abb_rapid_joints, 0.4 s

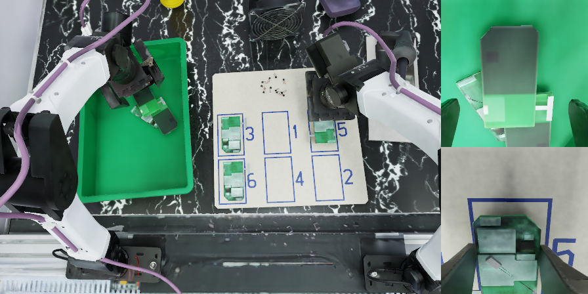R joints 28 106 68 -33 7 23, 333 -138 38, 34 4 -94, 6 -100 -2, 43. L joints -5 107 74 -39 -9 -35, 383 279 55, 31 13 -94, 52 -85 6, 77. Camera 3 11 850, 29 9 -95, 4 -100 -8
T_ROB_R: MoveAbsJ [27.6,106.3,68.3,-33.4,6.8,23.5], vmax, fine, tool0;
T_ROB_R: g_MoveTo 43.3;
T_ROB_L: MoveAbsJ [-4.8,107.1,74.0,-39.4,-8.6,-35.3], vmax, fine, tool0;
T_ROB_L: g_MoveTo 77.0;

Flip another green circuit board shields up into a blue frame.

T_ROB_R: MoveAbsJ [27.8,107.5,68.2,-33.1,6.9,23.6], vmax, fine, tool0;
T_ROB_R: g_MoveTo 29.4;
T_ROB_L: MoveAbsJ [-4.4,111.0,77.1,-42.7,-7.4,-34.8], vmax, fine, tool0;
T_ROB_L: g_MoveTo 63.4;
